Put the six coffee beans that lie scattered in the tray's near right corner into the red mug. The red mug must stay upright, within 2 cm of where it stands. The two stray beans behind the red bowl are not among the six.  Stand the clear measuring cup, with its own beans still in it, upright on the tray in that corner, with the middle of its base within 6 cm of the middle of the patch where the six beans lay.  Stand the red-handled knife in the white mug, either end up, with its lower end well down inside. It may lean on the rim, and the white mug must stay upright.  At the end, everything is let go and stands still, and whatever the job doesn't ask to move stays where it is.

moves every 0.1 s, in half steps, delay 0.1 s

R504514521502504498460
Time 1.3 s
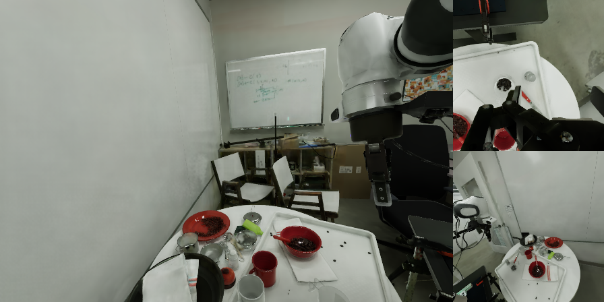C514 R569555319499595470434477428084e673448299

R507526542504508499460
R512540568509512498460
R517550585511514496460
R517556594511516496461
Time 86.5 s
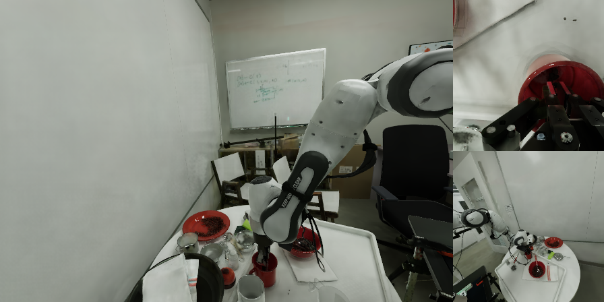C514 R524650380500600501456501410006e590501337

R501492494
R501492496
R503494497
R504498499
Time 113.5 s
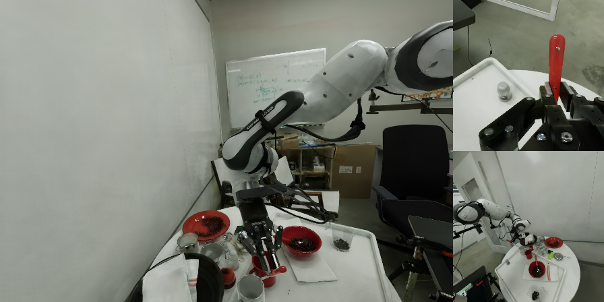C514 R519602332517561422403496476013e596492341

R449496501481520494490
R451496500483520494490
R453496498482520496490
R453496498482518496490
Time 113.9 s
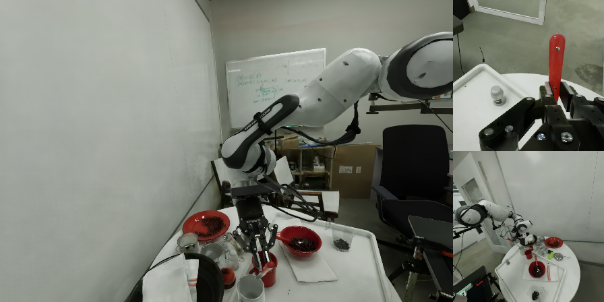C514 R515601333511557419401499486013e596496343

R455496499482518496490
R460496498484514499490
R466498495486510499490
R471498492487506501490
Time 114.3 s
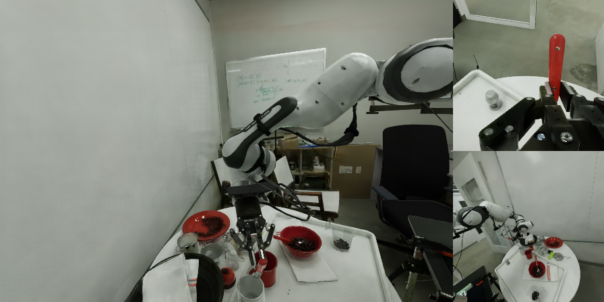C514 R513601334507555417400501493013e596497345

R471496490489504502490
R474496488489504502490
R473496490489504502490
R477498493491502502490
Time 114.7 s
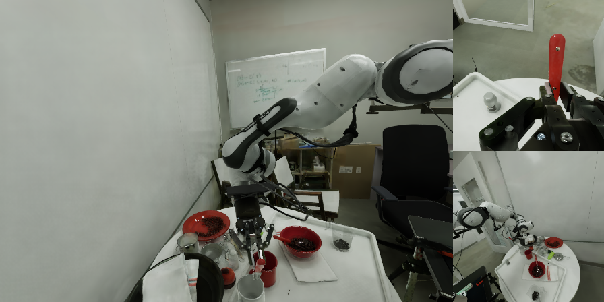C514 R512601334506554416400501494013e596498345

R482500498
R487500501
R493498503
R497496503
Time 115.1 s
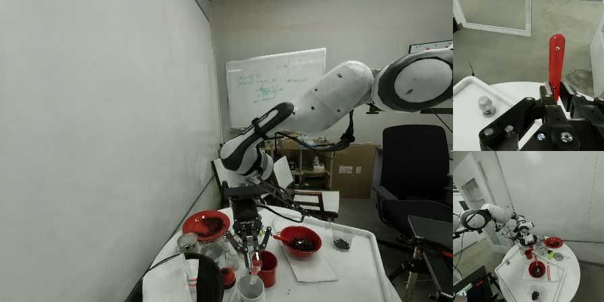C514 R510601333505550414400500495013e595501346

R500496502
R502496500
hold
R504500499
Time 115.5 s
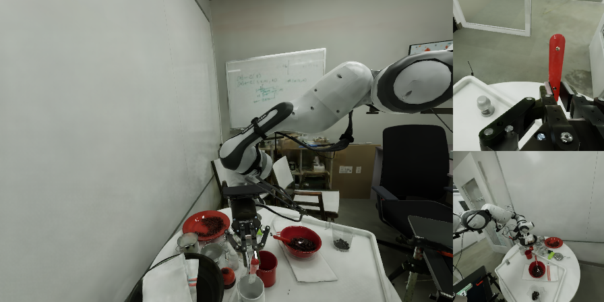C514 R509601333504550414400500495013e594502346

R504500499
R504500499
R504500499
R504500499
R504500499
R504500499
R504500499
R504500499
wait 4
R501522506
R499550512
R498578518
R497602522
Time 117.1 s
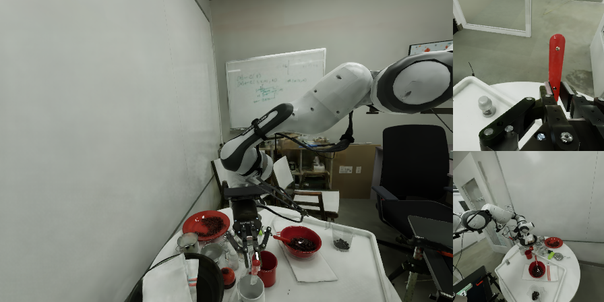C514 R509601333505550413400500495013e594502346

R490610527
R486604526
R483578523505498505490
R481566523505496505490
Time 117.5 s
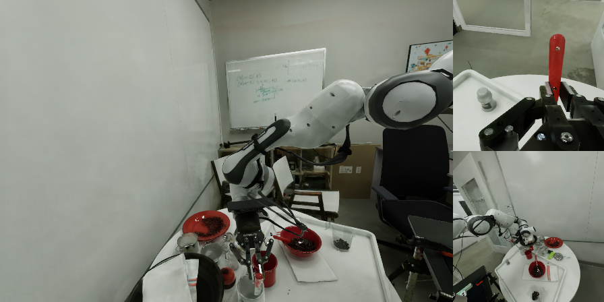C514 R511614335504548412400502497013e593510348

R481556521505496505490
R484554519505496505490
R488554518505494505490
R490552518505494503490
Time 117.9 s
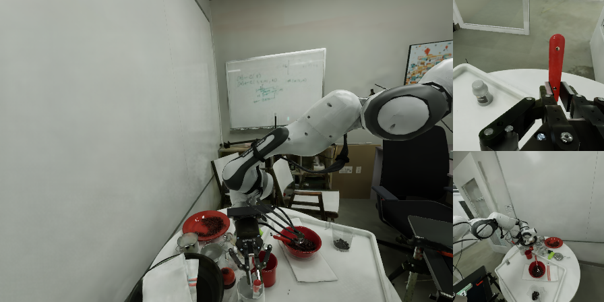C514 R510619336503548413400502497013e592516349

R492548517505494503490
R493542515505494503490
R495540515503494503490
R495540515503494503490
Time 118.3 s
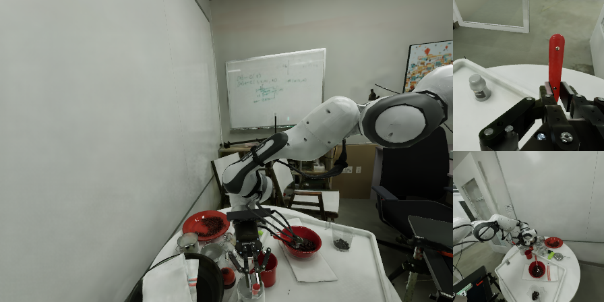C514 R509622337503549413400501497013e592520349

R497538516503494503490
R497532514503494503490
R498528510503494503490
R498524508503494503490
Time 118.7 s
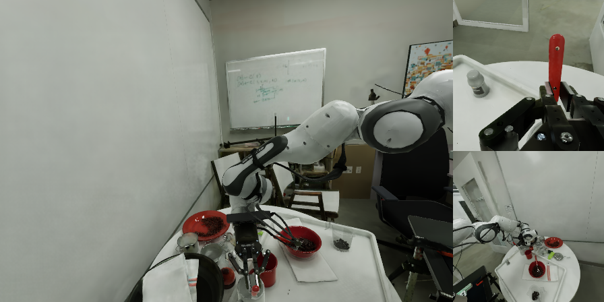C514 R509624338503549413400501498013e592522350

R498522508503494503490
R500520508503494503490
R500520508503494503490
R499518506502494502490
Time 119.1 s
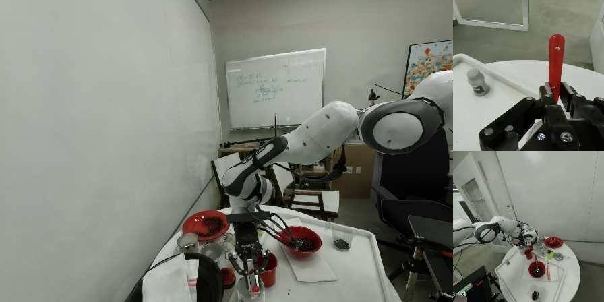C514 R509625339503550413400501497013e592523350

R497512503
R496506501
R496500501
R496498501
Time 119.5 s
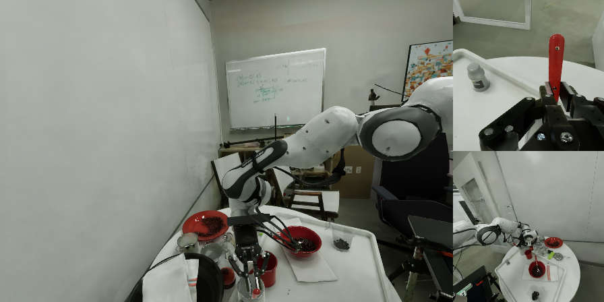C514 R509628339504550413400500495013e592526350

hold
hold
hold
hold
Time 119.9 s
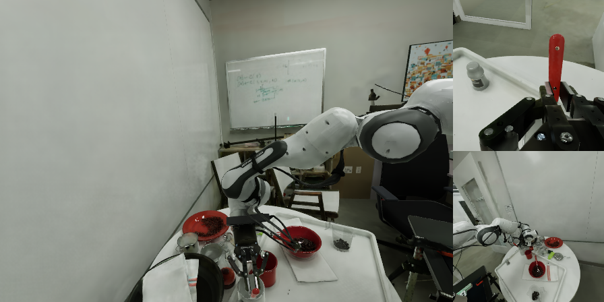C514 R509628339505550414400500495013e592527350

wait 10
R502498500500502500534
R502498500500502500534
R502496500500502500533
R502496500500502500524
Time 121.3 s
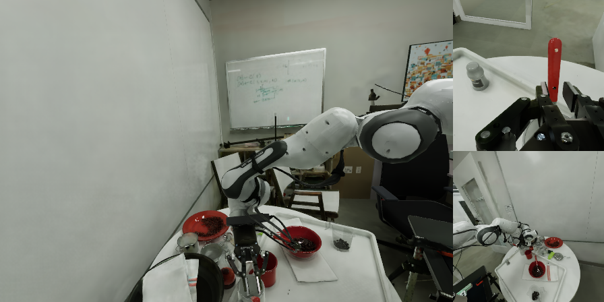C514 R509628339505550414400500494022e592527350

R501486515500502500515
R500474529500502500507
R497446551500502500537
R498420569500500500538
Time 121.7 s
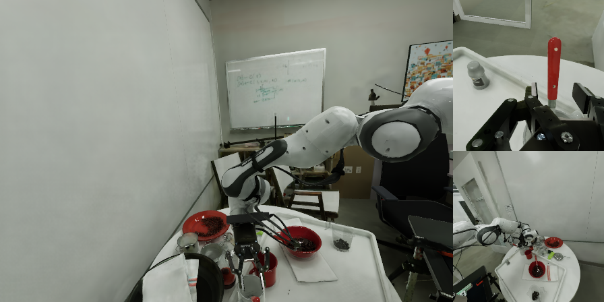C514 R509626341504551414400500495047e592526350

R496394567500500498536
R498380559500500498527
R498394540500498498518
R501414525500498498510
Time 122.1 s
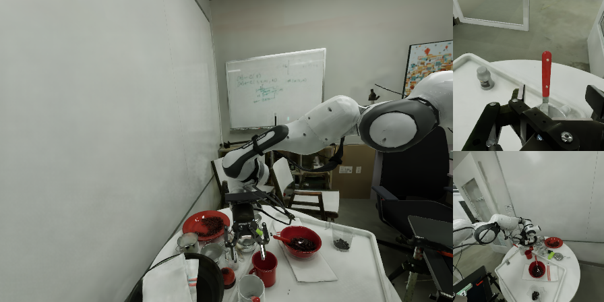C514 R508612350503550414400499496078e594522353

R502450511
R503480503
R506498499
R509504498
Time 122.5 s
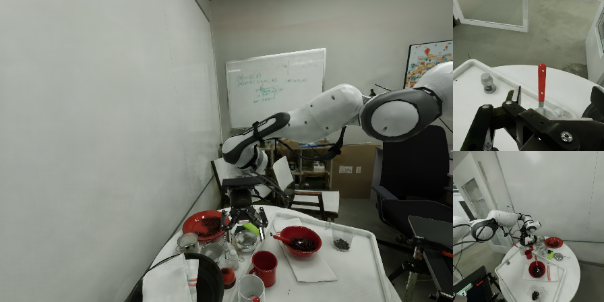C514 R507603353503551414400499496084e595517353

R509502498
R506502499
R504500499
hold
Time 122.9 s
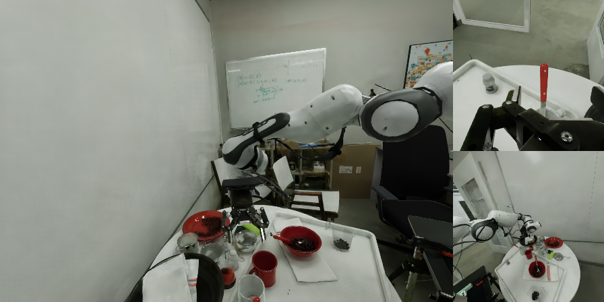C514 R508603353504551414400500496084e595517353

hold
hold
hold
hold
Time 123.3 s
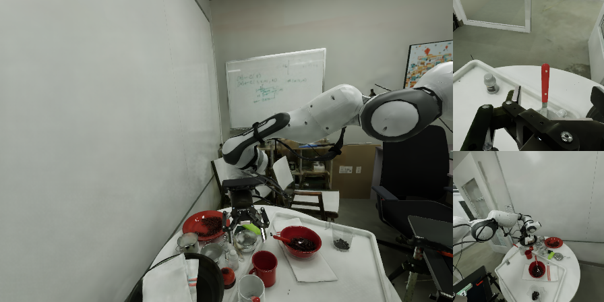C514 R508603352504551414400500495084e595517353

hold
hold
hold
hold
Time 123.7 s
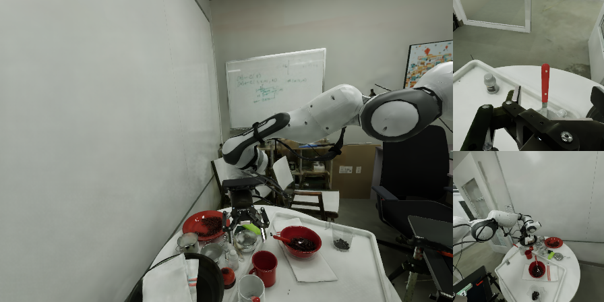C514 R508603352504551414400500495084e595517353

hold
hold
hold
hold
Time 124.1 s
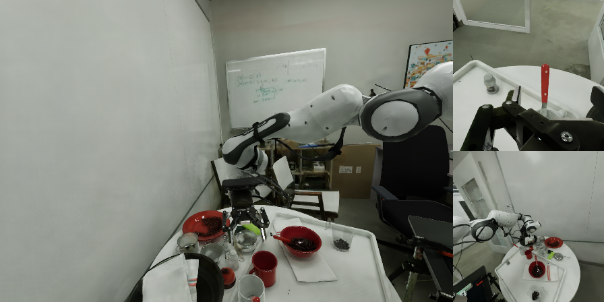C514 R508603352504550414400500495084e595517353

done
